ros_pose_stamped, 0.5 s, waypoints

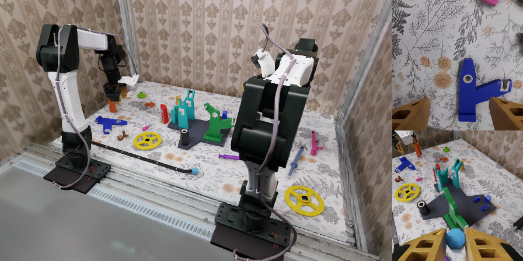R 280 -200 287, 46 76 -46, 85 -52 -1, 15. L 313 351 124, 5 -9 -99, -97 -25 -3, 56. Camera -405 -304 598, 76 31 -58, 38 -92 0
right_pose: {position: {x: 0.2802, y: -0.1995, z: 0.2869}, orientation: {x: -0.744, y: -0.417, z: -0.453, w: 0.258}}
right_gripper: {position: 0.0154}
left_pose: {position: {x: 0.3131, y: 0.3512, z: 0.1244}, orientation: {x: 0.789, y: -0.613, z: 0.048, w: 0.020}}
left_gripper: {position: 0.0561}

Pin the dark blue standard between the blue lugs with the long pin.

right_pose: {position: {x: 0.2647, y: -0.1988, z: 0.2753}, orientation: {x: -0.729, y: -0.441, z: -0.445, w: 0.274}}
right_gripper: {position: 0.0000}
left_pose: {position: {x: 0.3041, y: 0.3723, z: 0.0850}, orientation: {x: 0.784, y: -0.620, z: 0.013, w: -0.003}}
left_gripper: {position: 0.0567}
